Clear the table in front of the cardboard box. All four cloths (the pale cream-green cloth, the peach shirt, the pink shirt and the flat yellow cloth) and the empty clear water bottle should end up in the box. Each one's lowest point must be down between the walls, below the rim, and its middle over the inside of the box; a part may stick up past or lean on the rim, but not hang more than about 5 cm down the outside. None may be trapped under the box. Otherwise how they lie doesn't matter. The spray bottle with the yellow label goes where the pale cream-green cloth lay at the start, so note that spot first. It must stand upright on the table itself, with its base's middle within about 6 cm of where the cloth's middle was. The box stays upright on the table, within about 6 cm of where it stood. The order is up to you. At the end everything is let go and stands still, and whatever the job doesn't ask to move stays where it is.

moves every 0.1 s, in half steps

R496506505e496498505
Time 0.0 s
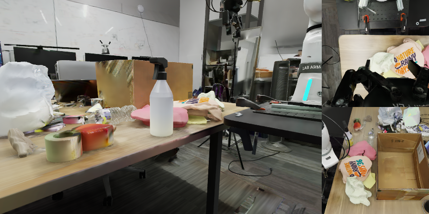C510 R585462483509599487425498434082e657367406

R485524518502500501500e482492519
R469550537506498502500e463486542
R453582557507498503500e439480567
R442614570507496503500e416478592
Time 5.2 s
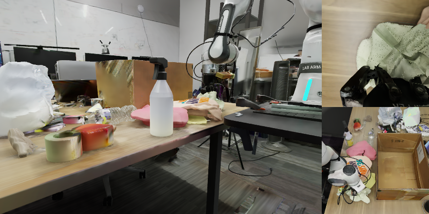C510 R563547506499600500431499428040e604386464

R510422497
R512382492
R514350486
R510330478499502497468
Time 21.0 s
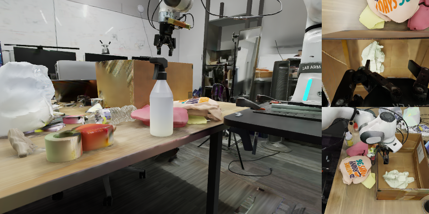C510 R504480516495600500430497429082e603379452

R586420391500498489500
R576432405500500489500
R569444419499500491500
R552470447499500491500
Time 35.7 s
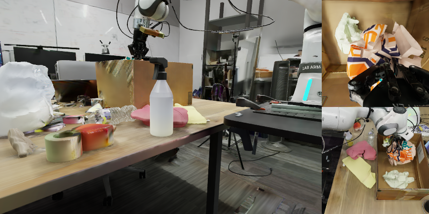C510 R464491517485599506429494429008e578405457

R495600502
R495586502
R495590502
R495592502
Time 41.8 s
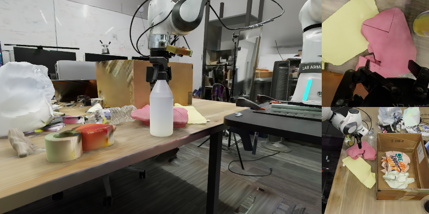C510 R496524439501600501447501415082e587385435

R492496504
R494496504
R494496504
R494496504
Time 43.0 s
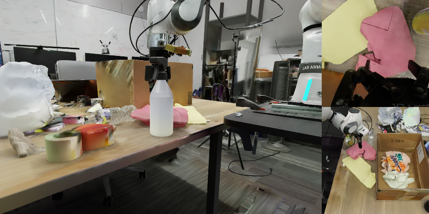C510 R495524439500600500446500416082e587385435

hold
hold
hold
R501528496
R503554493
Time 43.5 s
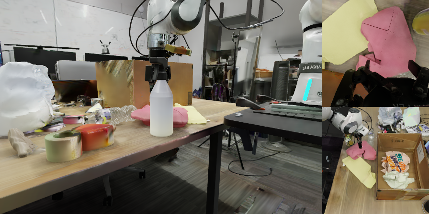C510 R496524439501600501446501416082e586385436

R501582492
R496600494
R491606496
R487600500
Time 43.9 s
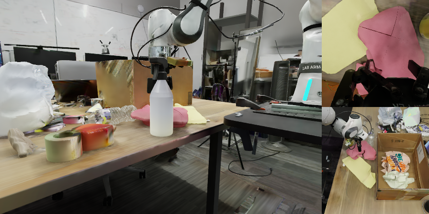C510 R498535438502600500446501416082e582390437

R485592501
R483578500
R483570500
R485548501502500505460
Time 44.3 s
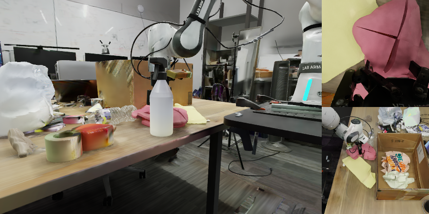C510 R497547437502600499446500416081e576397438

R488532504502500505460
R488518504502500505460
R490508505503498503460
R492506504503498503460
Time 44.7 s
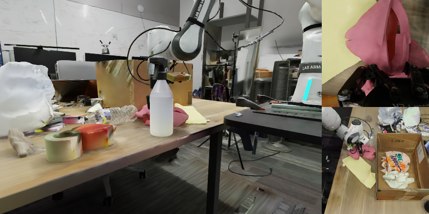C510 R496549438501600499446500416048e575399438

R497506503503498503460
R503508503502498501460
R506510500502498501464
R509508499502498501471
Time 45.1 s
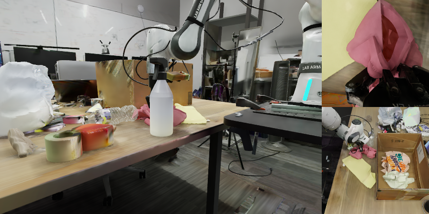C510 R495548438500600499446499416019e575399438

R509506499502498501480
R509504499502498501482
R509502499502498501482
R509500499502498501483
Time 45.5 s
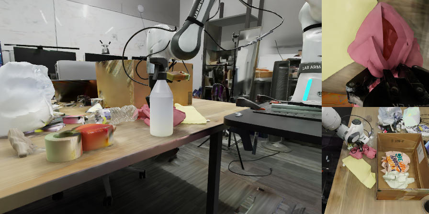C510 R495548438500600499446499416018e575399438

R509496499
R509490499
R509484499
R509458499
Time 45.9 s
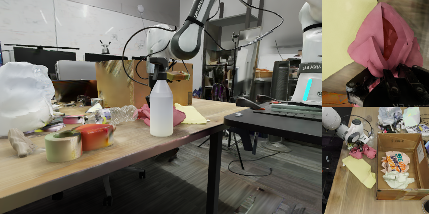C510 R494547438500600499446499416018e575398438

R509432499
R513390499
R518360498
R525340501
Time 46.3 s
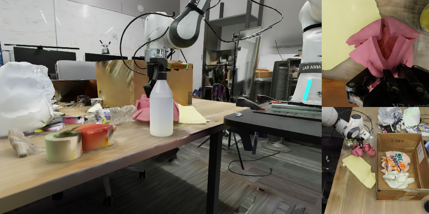C510 R492534439500600501446501416018e580392437

R533334504
R540336508
R545340511
R549346516
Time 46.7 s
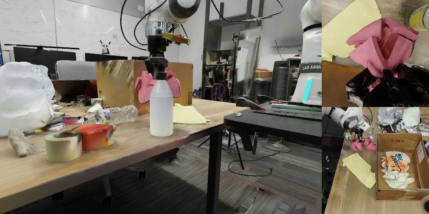C510 R494510442500600502445502416018e593380435

R551350517
R554352522494498500490
R555354523493498502490
R553356524493496502490
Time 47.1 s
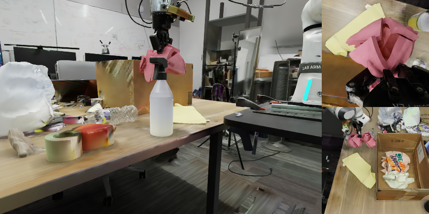C510 R499488448502600503445503417017e606372432

R553358524495496502490
R547376518494496504490
R538392512492496504490
R523432502492496504490
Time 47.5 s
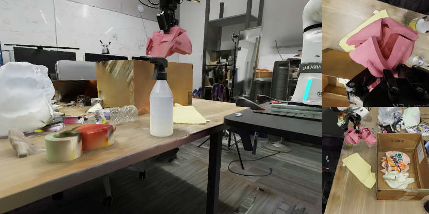C510 R506469452502600504445504417017e617367429

R512464496492496504490
R502488490490496503490
R499498487490496503490
R498500489490496503490
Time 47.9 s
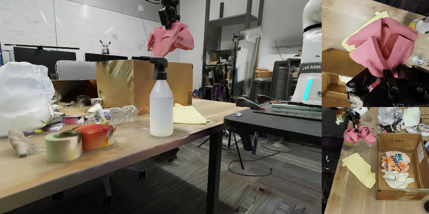C510 R507466453502600504445504417017e619366428

R496500488490496503490
R496498492492496504490
R498498495
R497498497
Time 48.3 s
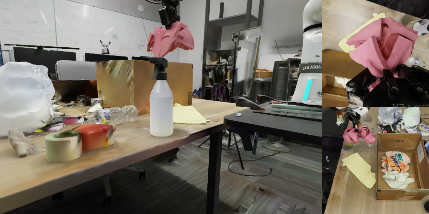C510 R507467452501600500446501416017e619366428

R497498497
R497498497
hold
hold
hold
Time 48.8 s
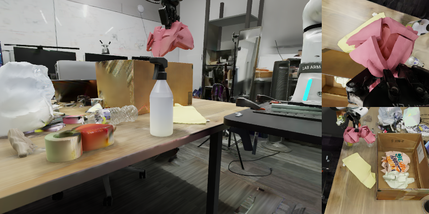C510 R506466452500600499447500415017e619366428

hold
hold
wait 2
R504496529
R504488557
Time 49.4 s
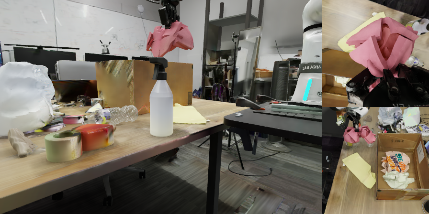C510 R507466453500600500446500416017e620366428

R505482583502500501490
R502476597
R498474602502500501490
R497480578
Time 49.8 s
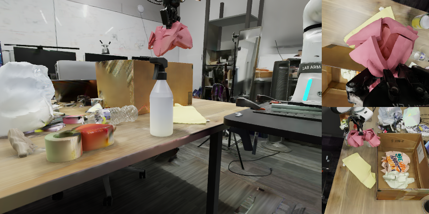C510 R508463466498600501445499416017e620366430

R493484576
R487490581501498496490
R483492592
R485498580
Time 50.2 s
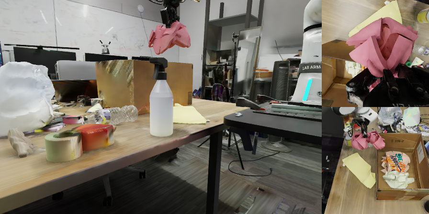C510 R507460477496600502445499416017e619367432

R479502584
R473506588500498494490
R470506598
R474508582
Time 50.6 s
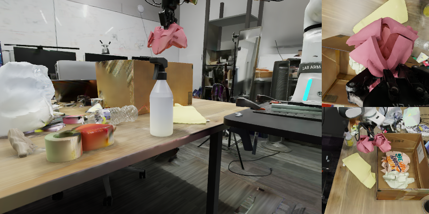C510 R505459488495600502445499416017e615369436

R472508586500498494490
R469508589
R467508599500498496490
R473510584
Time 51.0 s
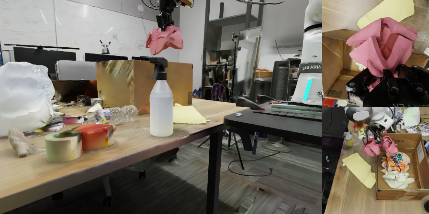C510 R502459498494600503445499416017e611371440

R471512588500498494490
R469512589500498494490
R465510598
R471512583500498496490
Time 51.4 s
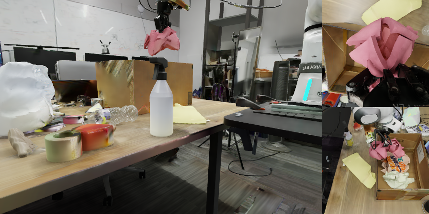C510 R499459511494600504445500416017e605375446

R471516588
R470520591
R467522599
R471522583
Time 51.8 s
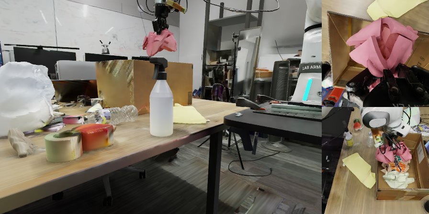C510 R496459521493600505446501416017e600380451

R470538581
R470552581497498497490
R468564584
R475558567
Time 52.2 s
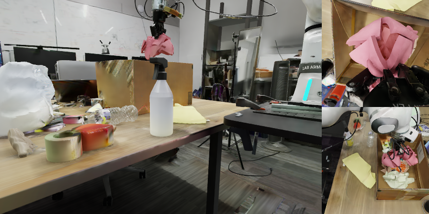C510 R492464533494600506446501416017e594388457

R479572556
R481584544
R483598541
R484582537
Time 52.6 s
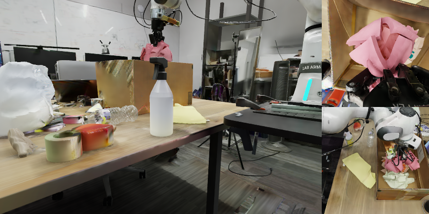C510 R491474538495600505446501416017e590394461

R486588531
R488594526
R490604522
R492590516
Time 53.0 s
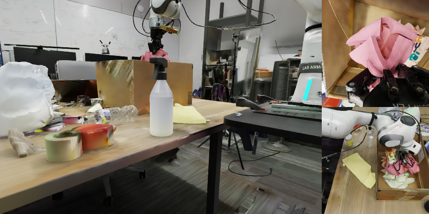C510 R489485540495600505446501416017e587399464

R494596515
R498600512
R500608513
R502592511
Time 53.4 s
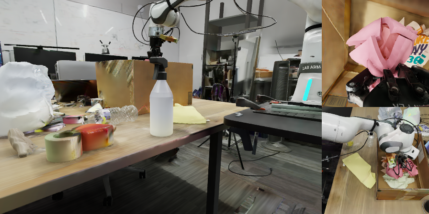C510 R488497541495600505446501416017e585404466

R502596511
R502600511
R502610511
R503594510
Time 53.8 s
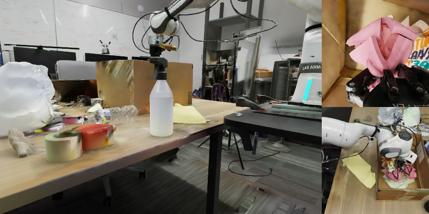C510 R488508541495600505446501416017e583409467

R503598510
R502600511
R502596511
R502594511
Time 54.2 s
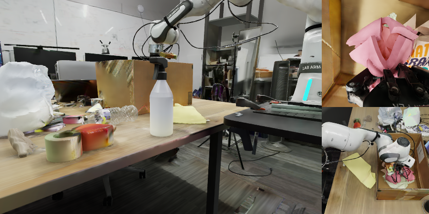C510 R488520541494600505446501416017e581414469

R500570511498500499540
R501550509498500499540
R502532507498500499540
R501520509498500499540
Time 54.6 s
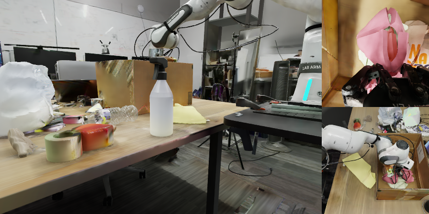C510 R488524542494600505446501416038e580416470

R501510509498500499540
R502506507498500499539
R504482506498500499531
R505462504497500497522
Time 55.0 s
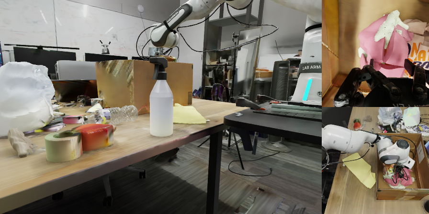C510 R486522543493600506446501416072e581416469

R511424498497500497514
R519396488495500496506
R537384469494508493500
R552382447492514493500
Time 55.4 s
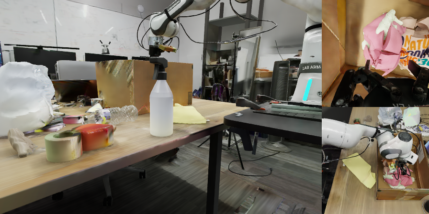C510 R486505543492599507445501416082e584408467

R573400420490526492500
R587418400488534491500
R600432386489538489500
R609438381489540489500
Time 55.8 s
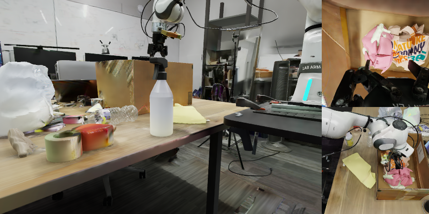C510 R493489533493600506434500425082e591392460

R613440380491540490500
R613438380491540490500
R613438380490542492500
R611436381492542493500
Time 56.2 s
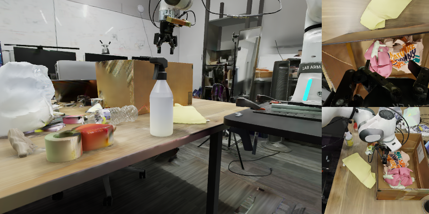C510 R505478518496600504420499440082e603378449

R608436382492540493500
R607434384492540493500
R595444399494536493500
R584452414494532493500
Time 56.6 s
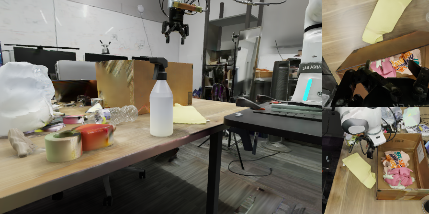C510 R516468504497600502412498453082e615369440

R560474441496522494500
R539492465496514494500
R523506483498508493500
R514510490498504493500
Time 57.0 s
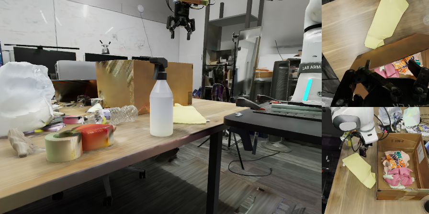C510 R522464498497600501408498460082e622366435

R509510493498504493500
R507508494498504495500
R506506496
R503504499
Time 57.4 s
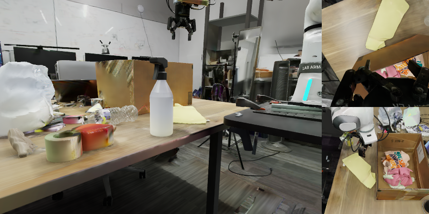C510 R523465497499600500408499462082e622366435

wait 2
R497502503
R497502503
R497500503
R497500503
R497500503
R497498503
R496498505
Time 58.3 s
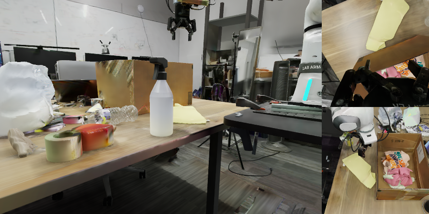C510 R524465497500600499407500462082e622366435

R498498506
R499500504
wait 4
R502512501e497500501
R501546496503506499500e490504505
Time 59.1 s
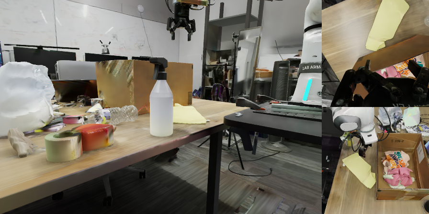C510 R523466497500600499407500463082e621367436

R504598489503514497500e477508511
R507654475504522500500e464512516
R517702459504528500500e454518521
R533726440506532502500e447522523
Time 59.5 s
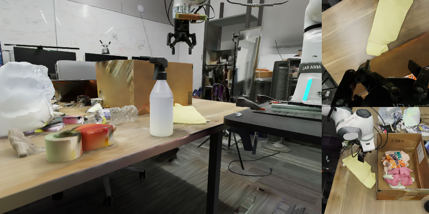C510 R524482495502600500404502472082e617368438

R550730423504534501500e445524522
R569716408503534503500e447526521
R579688404502532505500e455524517
R580652406502530507500e463520512
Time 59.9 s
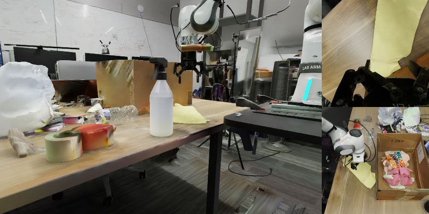C510 R532518483503600500401503489082e607373443

R573612419500524506500e474516507
R555568439500518506500e487508501
R532528467502510507500e500500496
R516504487502506505500
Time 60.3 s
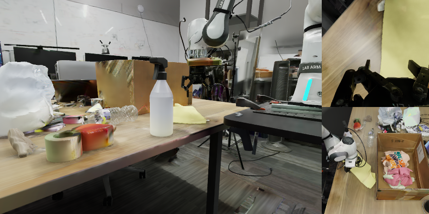C510 R541534472502600499400502499082e602377445

R507492494502502505500
R505490498
R505490498
R505490498
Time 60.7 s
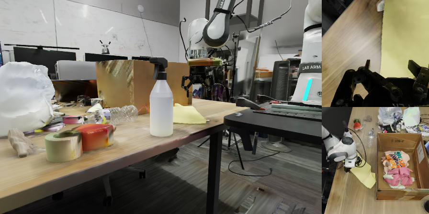C510 R541534472502600499400502500082e601377445

R508490496
R508490496
R507490498
R504492500
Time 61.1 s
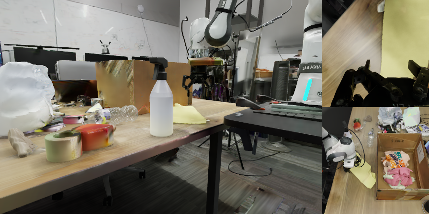C510 R542533472500600499400500500082e602376444

R502494501
hold
hold
hold
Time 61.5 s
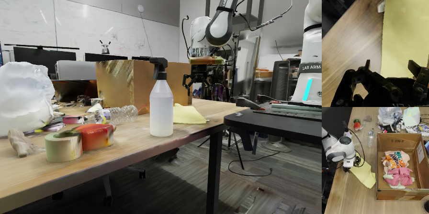C510 R542532472500600500400500500082e603376444

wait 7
R500524500
R500544500
R497572501
R495596502
R492586504
